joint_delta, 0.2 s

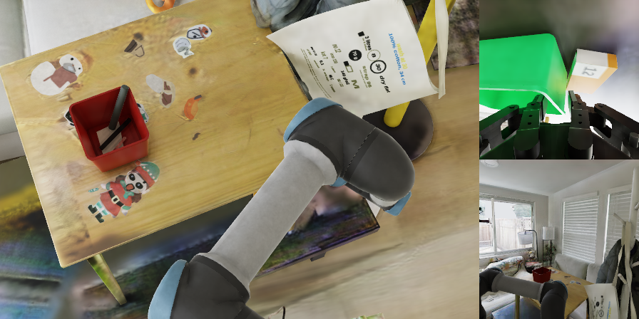R joints -230 6 65 -127 -51 33, 564 -220 71, 21 73 -65, -98 15 -14, 27. Camera -111 68 1744, 40 -10 -91, -25 -97 0

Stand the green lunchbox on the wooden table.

R502504498501501501473
